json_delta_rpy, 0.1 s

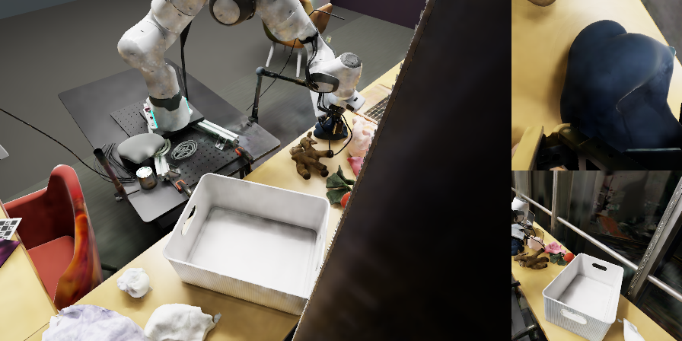R 396 533 43, -16 19 -97, -82 52 23, 88. Camera 964 -311 827, -53 41 -74, 61 79 0

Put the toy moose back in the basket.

{"arm": {"position": {"x": 0.0, "y": 0.1, "z": 20.5}}}
